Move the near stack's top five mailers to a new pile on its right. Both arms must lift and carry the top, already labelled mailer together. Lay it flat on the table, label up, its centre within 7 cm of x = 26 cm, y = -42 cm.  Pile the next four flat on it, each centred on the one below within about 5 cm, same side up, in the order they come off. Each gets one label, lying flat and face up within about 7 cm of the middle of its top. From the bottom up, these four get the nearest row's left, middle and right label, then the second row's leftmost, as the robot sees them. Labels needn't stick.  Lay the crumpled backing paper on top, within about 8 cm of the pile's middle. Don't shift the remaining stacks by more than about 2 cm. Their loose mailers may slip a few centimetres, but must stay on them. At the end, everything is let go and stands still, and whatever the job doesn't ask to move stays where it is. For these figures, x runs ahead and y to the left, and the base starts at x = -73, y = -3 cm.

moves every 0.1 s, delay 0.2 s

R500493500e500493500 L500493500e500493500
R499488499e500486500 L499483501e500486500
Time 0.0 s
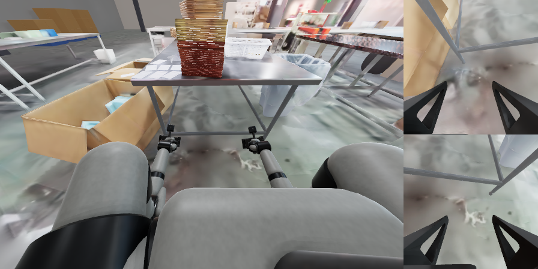C547 R584658378515566573598478499089e571604261 L441655380487564576598519501089e452604262

R499482499e500480500 L499478501e500480500
R500480499e500478500 L500476501e500478500
R500479499e500478500 L500475501e500478500
R499479500e499478500 L499475501e500478500
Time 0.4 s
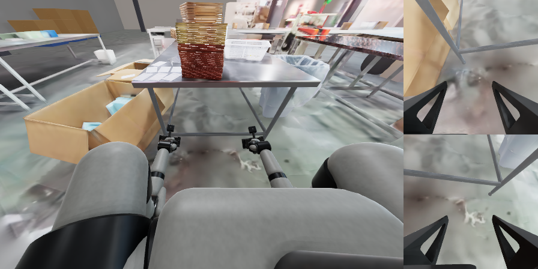C547 R589658380516566573598478499089e575604263 L446655383488564576598519500089e456604264

R499479499e499478500 L499476501e500478500
R499479499e500478500 L499476501e500478500
R500479499e500478500 L500475501e500478500
R500479499e500478500 L500475502e500478500
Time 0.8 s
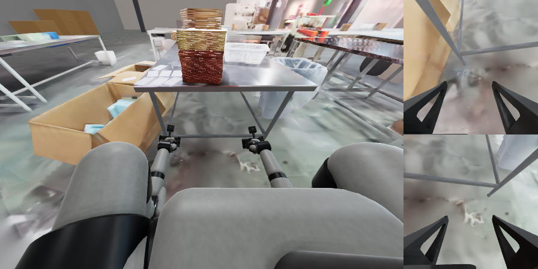C546 R590656384516566573598478499089e576602268 L447653387488564576598519500089e457602269

R499479499e500478500 L499475502e500477500
R499479499e500478500 L499475501e500477500
R499478500e499478500 L500476501e500478500
R499479499e499478500 L500476501e500478500
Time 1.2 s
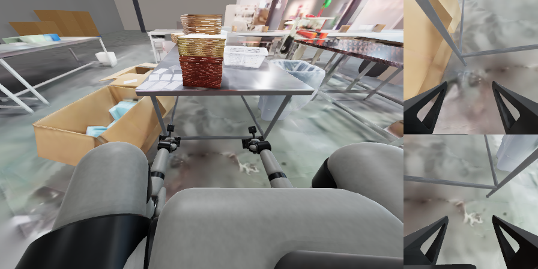C546 R586662384515566573598478500089e573609268 L443660386487564576598519501089e454609268

R499479499e500478500 L499475501e500478500
R500479499e500477500 L499476501e500477500
R500478499e500477500 L500475501e500477500
R499479499e500478500 L500476500e500478500
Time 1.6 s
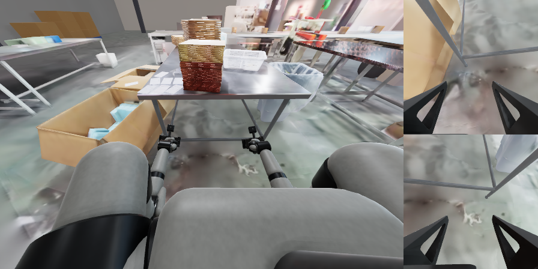C545 R587652387516566573598478499089e573599270 L443650390488564576598519500089e454599271

R499479499e500478500 L499476500e500478500
R499479499e499478500 L499476501e500478500
R500479499e500478500 L499475501e500477500
R499479500e500478500 L499475501e500478500
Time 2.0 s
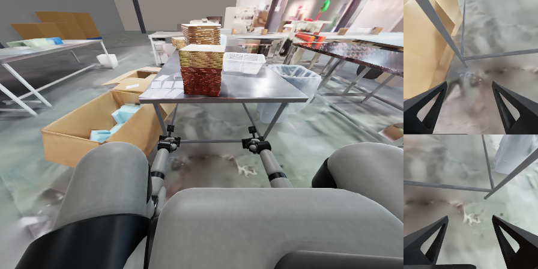C546 R593655385515566573598478500089e580602269 L449653387487564575598519501089e461601269

R499479499e500478500 L499475501e500478500
R500479499e500478500 L500476501e500478500
R500479499e499478500 L500476501e500477500
R499479499e499478500 L499475502e500477500
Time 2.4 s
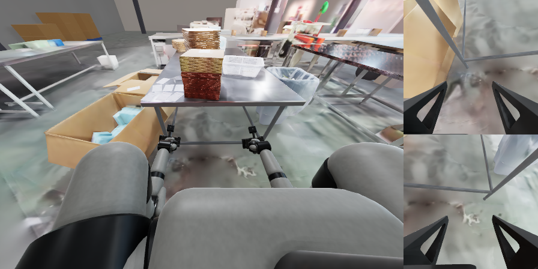C546 R586651382515566573598478500089e574598265 L442649383487564575598519501089e455598265

R499479499e500478500 L499475501e500477500
R500479499e500478500 L500475501e500478500
R500479499e500478500 L499475501e500478500
R499479499e500478500 L499475501e500478500
